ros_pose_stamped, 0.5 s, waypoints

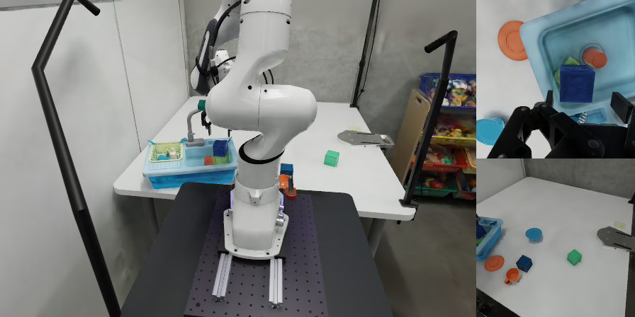R 457 189 181, 1 0 -100, 3 100 0, 79. Camera -662 -32 725, 86 11 -50, 13 -99 0
pose: {position: {x: 0.4569, y: 0.1889, z: 0.1814}, orientation: {x: 0.017, y: 1.000, z: -0.001, w: 0.003}}
gripper: {position: 0.0787}

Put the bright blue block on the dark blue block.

pose: {position: {x: 0.4617, y: 0.1899, z: 0.1262}, orientation: {x: 0.017, y: 1.000, z: -0.001, w: 0.003}}
gripper: {position: 0.0785}
